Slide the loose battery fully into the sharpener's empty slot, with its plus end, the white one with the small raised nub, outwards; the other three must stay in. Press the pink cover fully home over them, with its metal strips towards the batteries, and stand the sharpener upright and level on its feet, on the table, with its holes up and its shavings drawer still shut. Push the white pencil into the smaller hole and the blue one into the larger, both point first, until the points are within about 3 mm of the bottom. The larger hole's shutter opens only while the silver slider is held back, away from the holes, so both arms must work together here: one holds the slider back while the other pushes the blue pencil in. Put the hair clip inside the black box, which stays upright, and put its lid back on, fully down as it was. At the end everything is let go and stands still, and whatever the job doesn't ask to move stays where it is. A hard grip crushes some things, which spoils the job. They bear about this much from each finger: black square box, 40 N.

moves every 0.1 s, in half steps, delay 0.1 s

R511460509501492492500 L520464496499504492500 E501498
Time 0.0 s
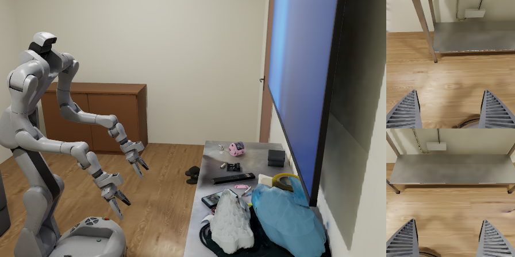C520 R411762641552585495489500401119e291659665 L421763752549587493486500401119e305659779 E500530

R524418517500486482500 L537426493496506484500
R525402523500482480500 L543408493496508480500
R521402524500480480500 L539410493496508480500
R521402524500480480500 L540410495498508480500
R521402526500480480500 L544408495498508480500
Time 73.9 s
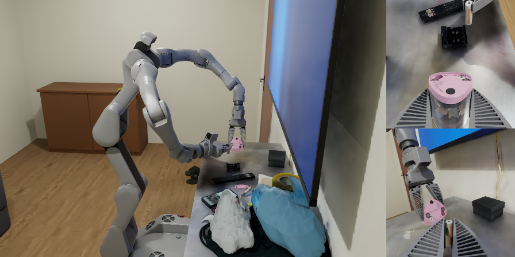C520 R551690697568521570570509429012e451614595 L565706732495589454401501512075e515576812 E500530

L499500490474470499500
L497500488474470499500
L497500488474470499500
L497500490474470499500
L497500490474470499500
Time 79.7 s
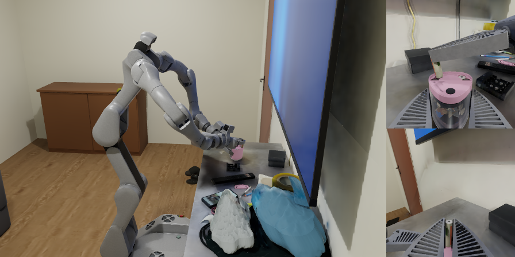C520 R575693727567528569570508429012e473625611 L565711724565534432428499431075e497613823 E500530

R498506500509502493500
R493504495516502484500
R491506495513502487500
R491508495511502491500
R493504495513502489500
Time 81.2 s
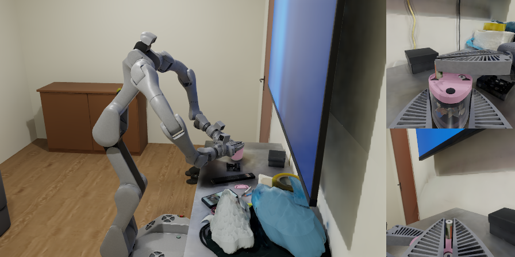C520 R573697726571508570569508428013e467639621 L566711724565534432428499431075e497613823 E500530

R498502500
R498504500
R498504500
R498504500
R498504500
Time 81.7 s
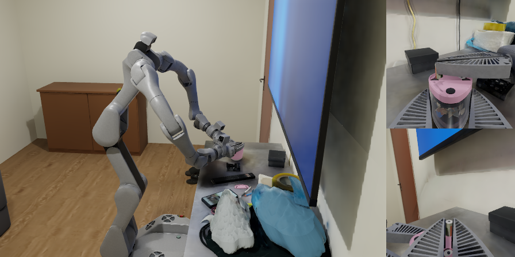C520 R573698726571508570569508428013e467640621 L566711724565534432428499431075e497613823 E500530

R498502500
hold
hold
hold
R500498500500500500516
R500498500500500500516
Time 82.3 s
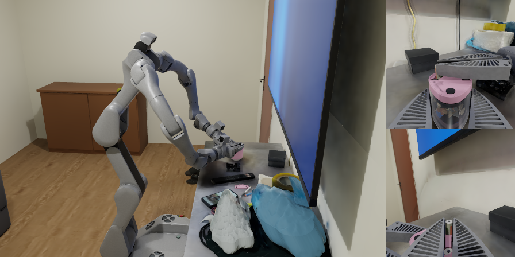C520 R573699726571508570569508428014e466640622 L565711724565534432428499431075e497613823 E500530

R500498502500500500512
R500500500
hold
hold
hold
R500470498498496498521
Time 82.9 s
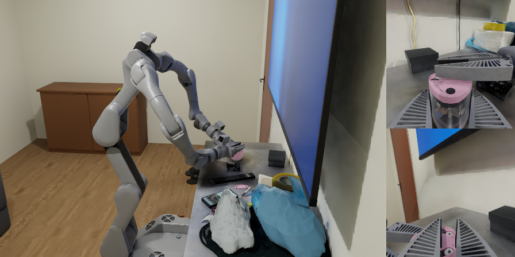C520 R573699726571508570569508428027e467639621 L565711724565534432428499431075e497613823 E500530

R500440498494492497521
R501452494485482491512
R501478492477476488500
R501494494472472487500
R502494496474472487500
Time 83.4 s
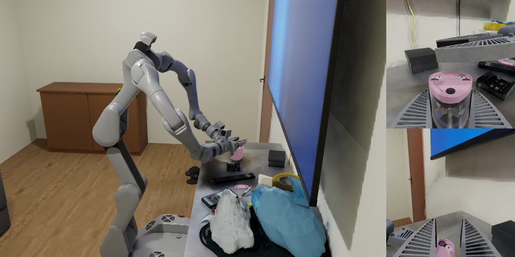C520 R572690726562512578578497438047e471631614 L565711724565534432428499431075e497613823 E500530

R503496494474472487500
R501498492472472487500
R501498492472472487500
R501498492474472487500
R501498492474472487500
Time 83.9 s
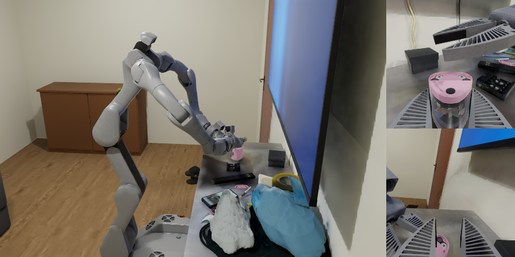C520 R571689725543524587589476462047e478622612 L565711724565534432428499431075e497613823 E500530

R501498494473470489500
R502498496473470489500
R504496496474472487500
R499498494474472487500
R499498494474472487500
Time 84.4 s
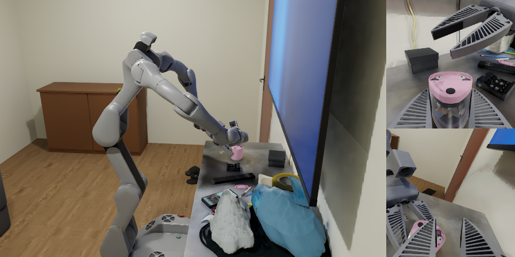C520 R571688724524540589592461492047e486614613 L565711724565534432428499431075e497613823 E500530

R499498494474470487500
R499498494474470487500
R500496496474470487500
R500496498474470487500
R498496498474470487500
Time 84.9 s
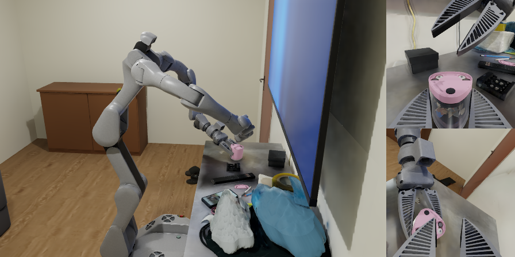C520 R570688723508557582585453524047e495607619 L565711724565534432428499431075e497613823 E500530

R498494496474470487500
R498494496474470487500
R498496496474470487500
R498496496474470487500
R498496496474470487500
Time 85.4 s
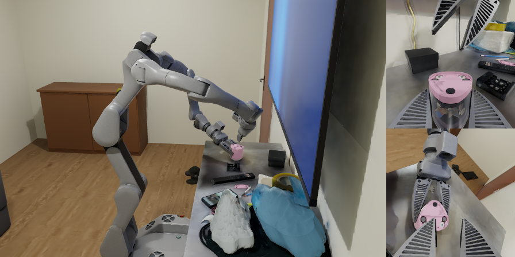C520 R570687721496573568569453555047e503601628 L566711724565534432428499431075e497613823 E500530

R498496496474470487500
R497496494475470489500
R497496494475470489500
R498496496474470487500
R498496496474470487500
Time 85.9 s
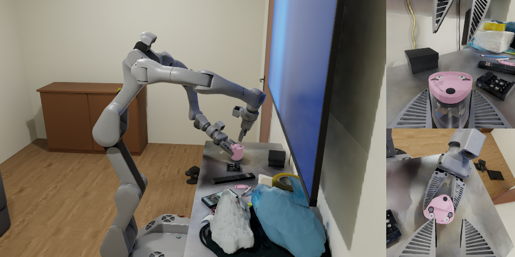C520 R570686720490587549548461579047e509595639 L566711724565534432428499431075e497613823 E500530

R497496494474470487500
R500498496485482491500
R500498498494494497500
R499502492
R499504492
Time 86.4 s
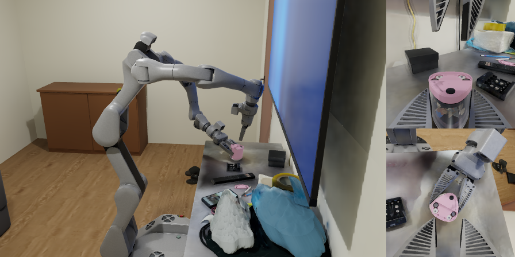C520 R569685720490593536532469589047e512591646 L565711724565534432428499431075e497613823 E500530

R501504492
R503504494
R502502496
hold
hold
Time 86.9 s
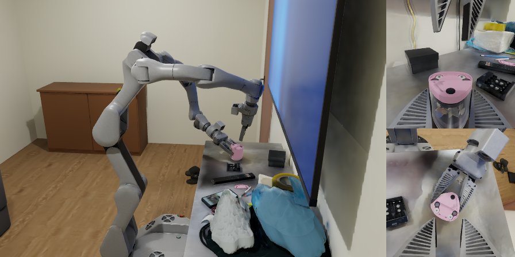C520 R569686719490593535532469590047e512591646 L565711724565534432428499431075e497613823 E500530

hold
hold
R503506488498498498500e500502500
R510524461491496495500e499496490
R516544424485494488500e498486476
R520556387480488482500e494474460
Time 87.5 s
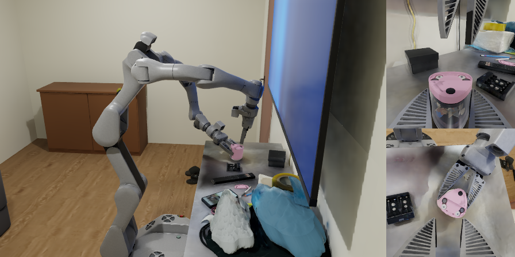C520 R570690713492595530530473592047e511590644 L565711724565534432428499431075e497613823 E500530

R519562357478484482500e491468451
R511560336476480482500e487462449
R492554328476476486500e482458442
R476546326479476492500e478458442
R461538335483476496500e476458444
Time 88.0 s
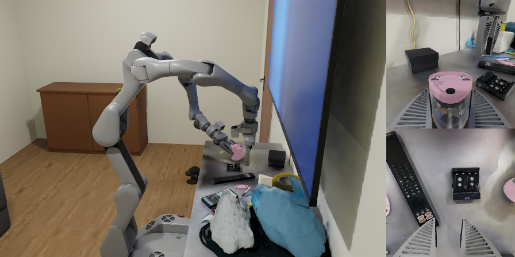C520 R571707672503600509510491599047e508582632 L565711724565534432428499431075e497613823 E500530

R447530355488478501500e475460448
R442520383492480505500e476468458
R447512417496484504500e481474468
R463506454498492504500e486482479
R486500485e495494492
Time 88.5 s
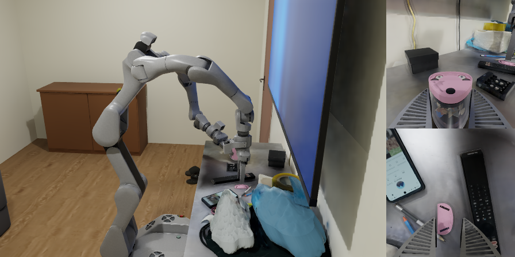C520 R559714640500600499493501600047e503575622 L565711724565534432428499431075e497613823 E500530

hold
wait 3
R496506502
R494512501
R492516501
R492516501
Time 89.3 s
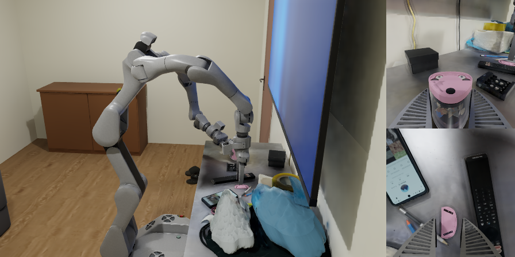C520 R557715639500600499492501600047e502574621 L565711724565534432428499431075e497613823 E500530

R494516499
R496514496
R496512498
R498512498e495514492
R498512498e495516492
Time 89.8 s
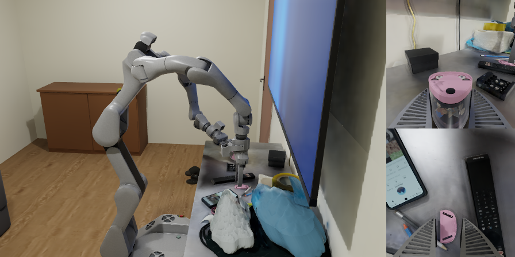C520 R556717639500600500492500600047e502576620 L565711724565534432428499431075e497613823 E500530

R496512500
R498510500
R500508502
R502506504
R502506504
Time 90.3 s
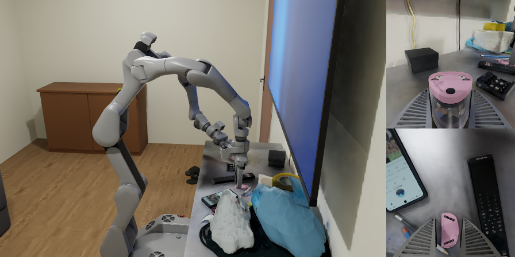C520 R556719638500600499492501600047e502578620 L565711724565534432428499431075e497613823 E500530

R502506504
R503508506
R503508506
R503508508
R505506508
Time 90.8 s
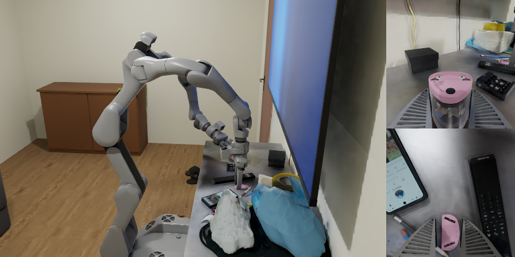C520 R555721638499600499492501600047e502579620 L565711724565534432428499431075e497613823 E500530

R505506506
R505508506
R505506506
R505504506
R505504506
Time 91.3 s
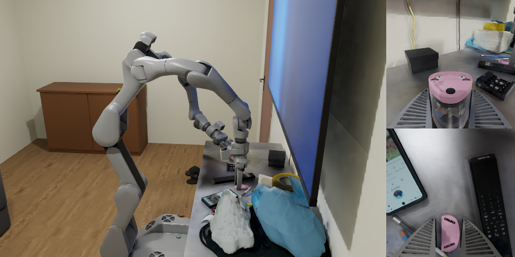C520 R555721638499600499492501600047e502580620 L565711724565534432428499431075e496613823 E500530

R505504506
R505504506
R505504506
R505504506
R505504506
R505504506
R505504506 L500500500500498500507
R505502506
R505502506502500500495 L500500500500500500535
R505502506502500500495 L500500500500500500535
R503502506502500500494 L500500500500500498523
R500502504500500500494 L502500500500500498505
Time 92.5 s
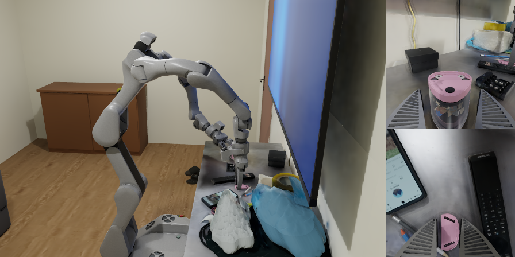C520 R556721638500600500493500600042e502580620 L565712724565534432428499431106e496613823 E500530

R500502502500500500494
R500502500500500500494 L504496498
R500502500500500500494 L504496498
R500502500500500500494 L504498500
R500502500500500500494
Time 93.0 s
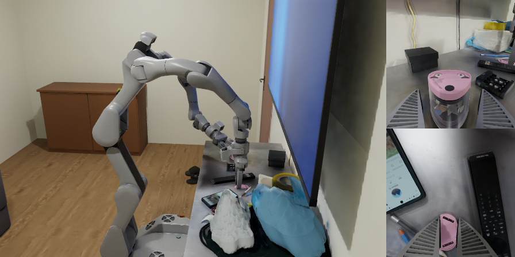C520 R556722639500600500492500600031e502580620 L565712724565534432428499431108e496613823 E500530

R500502500500500500495
R500500500500500500494
R500500500500500500507
hold
hold
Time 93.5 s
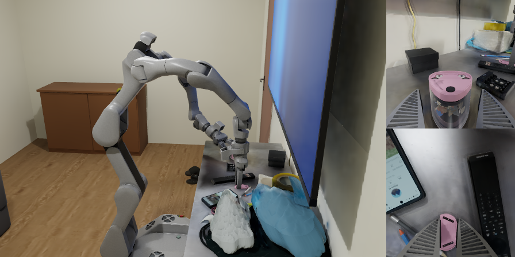C520 R556722639500600500492500600030e502579620 L565712725565533432428499431108e496613823 E500530

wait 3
R495458507502504502500
R490418515507506505500
R485404530513514511500
R480414540518520516500
R477420545520522520500
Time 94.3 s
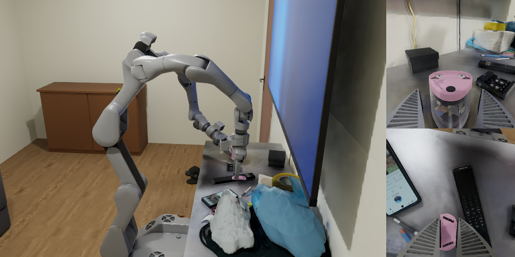C520 R552709644494600507500493600030e500573619 L565712725565534432428499431108e496613823 E500530

R475420547520522520500
R473420551520520520500
R471422545520520520500
R480454522511512513500
R494484501
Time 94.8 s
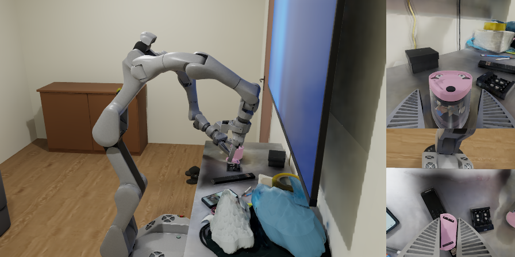C520 R546690657481594527520477595030e501571619 L565712725565534432428499431108e496613823 E500530

R499498494
R498500496
R498500496
R498500496
hold
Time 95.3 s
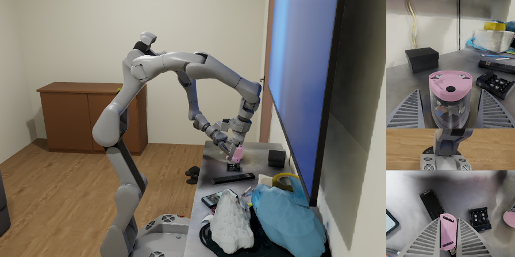C520 R546689657480594528521476595030e501570619 L565712725565534432428499431108e496613823 E500530

hold
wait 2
R493504507502502502500e498500496
R477512529509506507500e495510490
R454522557517512512500e490528483
R432528584526518519500e483544474
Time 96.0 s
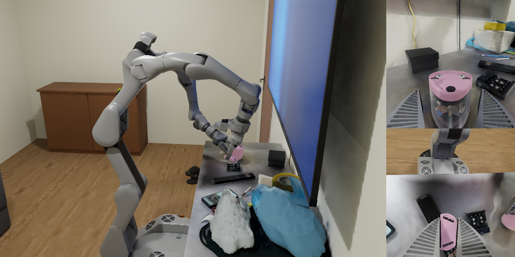C520 R542690661478592532525473593030e500572618 L565712725565534432428499431108e496613823 E500530

R419522607535526527500e477558468
R412514618540532534500e470570465
R410500622542536538500e462576462
R416486617543540542500e451578459
R429468608543544546500e441576458
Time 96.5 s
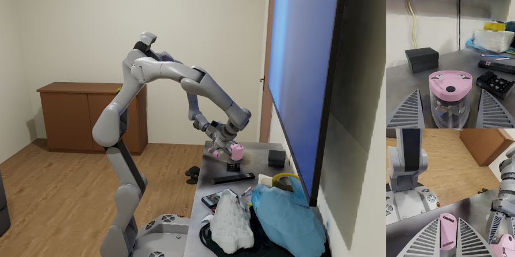C520 R522690689469568566556457571030e493586610 L565712725565534432428499431108e496613823 E500530

R445456592543546548500e434574461
R463446572543546546500e428568461
R481442550539546546500e424562466
R497444526537544546500e422552470
R507452507533540543500e425544474
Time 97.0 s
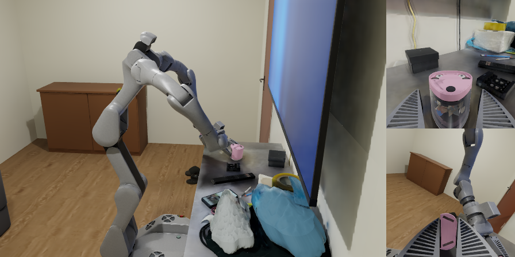C520 R514675710482526595591468526030e477602601 L565712725565534432428499431108e496613822 E500530

R511460493528536537500e429534477
R516468484524532534500e436524481
R516476478519528528500e448516485
R512484481514520521500e461510490
R507492487509512511500e477508494
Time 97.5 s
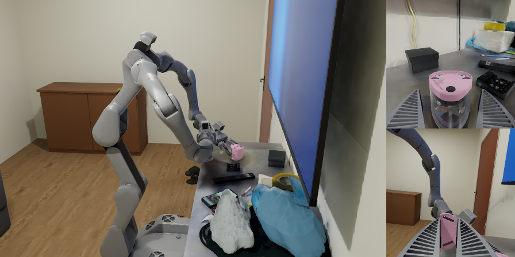C520 R518665707506502600600493494030e462609597 L565712725565534432428499431108e496613822 E500530

R503500494503504506500e492506499
hold
R504498500
R504498502
R504498502
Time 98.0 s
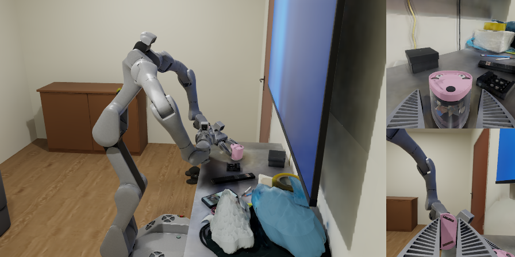C520 R518665706509500600600497491030e459610596 L565712725565534432428499431108e496613823 E500530

hold
hold
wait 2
L498458498
L496414498
L492410501498510498500
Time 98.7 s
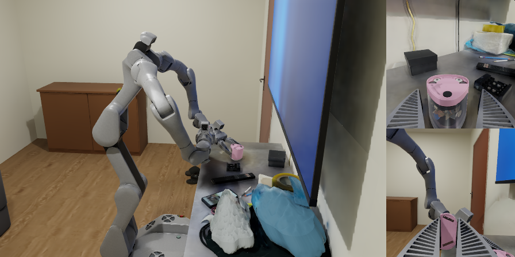C520 R519665706509500600600498491030e459610596 L564707723565534432428499431108e496611824 E500530

L488428501494520497500
L480446500489526495500
L478450498487530493500
L474456499487530495500
L476456499487530495500
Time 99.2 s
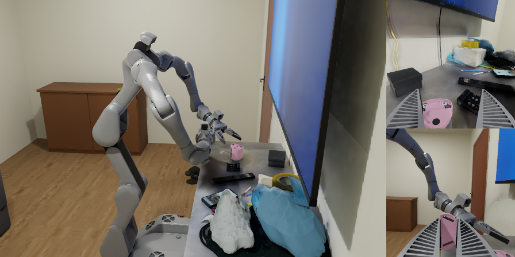C520 R519665706509500600600498491030e459610596 L557691721549526417414496449108e493602831 E500530

L476452497487530493500
L475452493487532493500
L473454491487532493500e530502477
L473454491487532493500e533504472
L473450489487532491500
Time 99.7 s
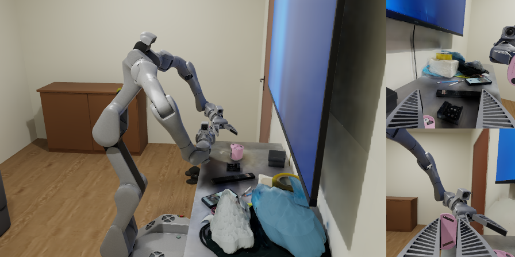C520 R519665706509500600600498491030e459610596 L548680720524514404403494475108e496602828 E500530

L473452489485532494500
L485474492492520497500
L495496494498506498500
hold
hold
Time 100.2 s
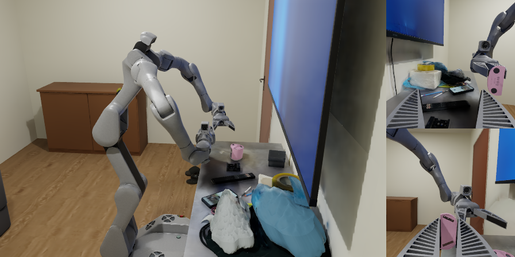C520 R519665706509500600600498491030e459610596 L544673718507506400400497493108e500603824 E500530

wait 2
L450500483498510498500e498506500
L353492455490528497500e492518499
L324486452486534497500e490524499
L399490474492518501500e494516499
L473496493
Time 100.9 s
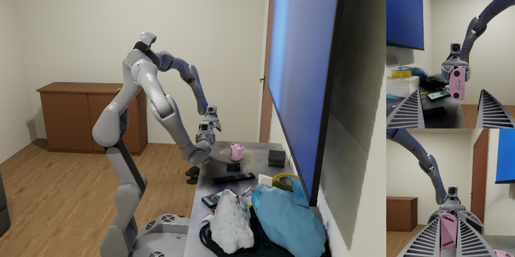C520 R519665706509500600600498491030e459610596 L521672712491500400400499509108e499606824 E500530

hold
hold
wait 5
L500502496498500498495
L499502494498500498495
L499502492498500496494
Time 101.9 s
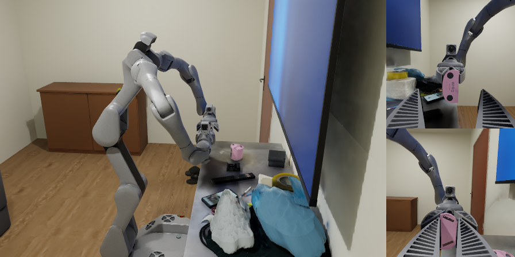C520 R519665706509500600600498491030e459610596 L519671711491499400400499509106e499606824 E500530

L501500492496500496494
L501498494498500498495
L501498494498500500494
L501498494500500500494
L503498494500500500494
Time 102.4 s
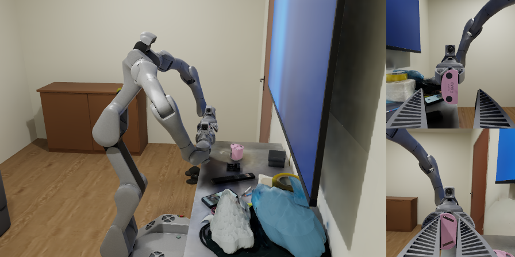C520 R519665706509500600600498491030e459610596 L519671709490498400400501510095e500608822 E500530

L501500494500500500494e492506505
L501500494500500500494e490508505
L494506497500500502494
L495504494500500500494
L499500494500500500494
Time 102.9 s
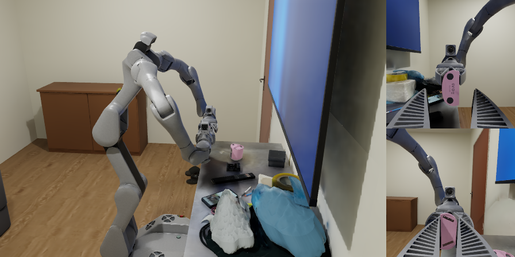C520 R519665706509500600600498491030e459610596 L519671708490498400400501510083e499608823 E500530

L499498494498500500494
L501498492498500500494
L501498492500500500494
L503498494500500500494
L502498496500500500494
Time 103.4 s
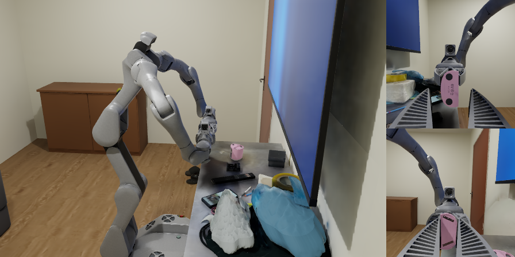C520 R519665706509500600600498491030e459610596 L518671707490498400400501510071e499609823 E500530

L504500498500500500494
L504498498500500500494
L504498498500500500494
L504498500500498500494
L502498500498500500494
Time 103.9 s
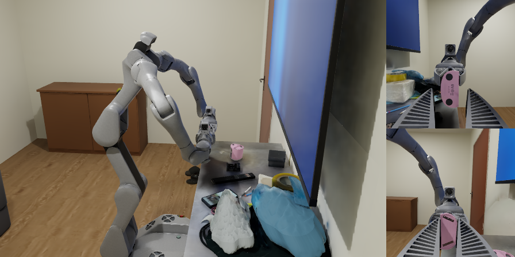C520 R519665706509500600600498491030e459610596 L519671706490498400400501510060e499609822 E500530

L500500500500500500494
L500500500500500500494
L500500500500500500494
L500502500500500500494
hold
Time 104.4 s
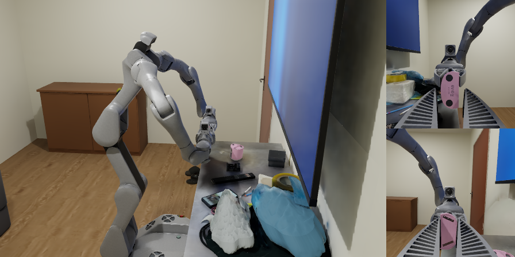C520 R519665706509500600600498491030e459610596 L518671706490498401400501510048e499609822 E500530

hold
hold
hold
L502500500500500500495
L500500500500500500495
L500500500500500500494
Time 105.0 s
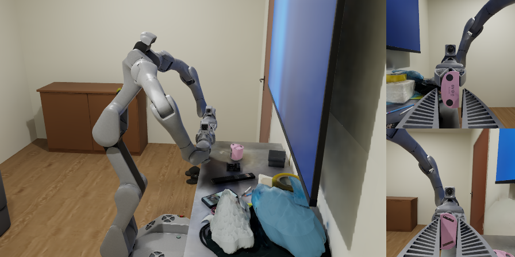C520 R519665706509500600600498491030e459610596 L519671706490498400400501510043e499609822 E500530

L500500500500500500494
L500500500500500500494
L500500500500500500494
L500500500500500500494
L500500500500500500494
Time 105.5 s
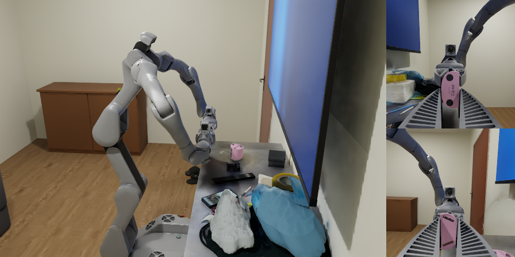C520 R519665706509500600600498491030e459610596 L519671706490498400400501510032e499609822 E500530

L500500500500500500494
L500500500500500500495
L500500500500500500495
L500500500500500500507
hold
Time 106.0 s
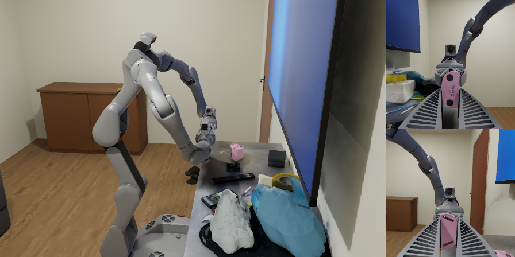C520 R519665706509500600600498491030e459610596 L519671706490498400400501510031e499609822 E500530

hold
hold
R500502500500500500517
R500502500500500500517
R500500500500500500511
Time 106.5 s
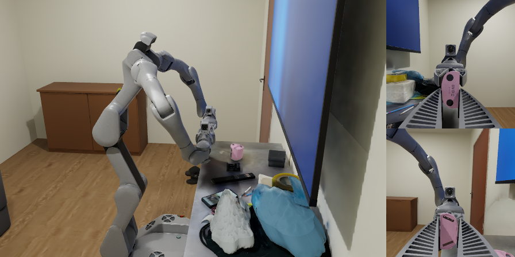C520 R519665706509500600600498491039e459610596 L519671706490498400400501510031e499609822 E500530

hold
hold
hold
hold
R500478484500500500540 L502480516
R499456468502500500540 L503458532
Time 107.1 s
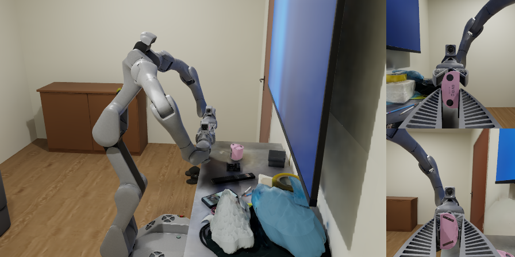C520 R519664706509500600600497491053e459609596 L518670707490498401400501510031e499608823 E500530

R499468474500502500540 L507470525
R501490488500502500540 L507490511
R498502498500500500529
R498504500500500500513
hold
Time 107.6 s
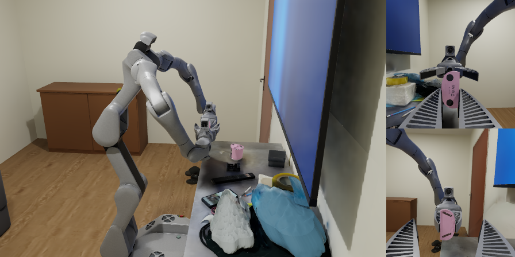C520 R519659702510500599599496490118e456606594 L519666710490498400400502510031e497604826 E500530

hold
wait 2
L499504492502504498500e508498495
L496520476511516493500e528492479
L492540463523534488500e554478458
L504554457534546480500e576462436
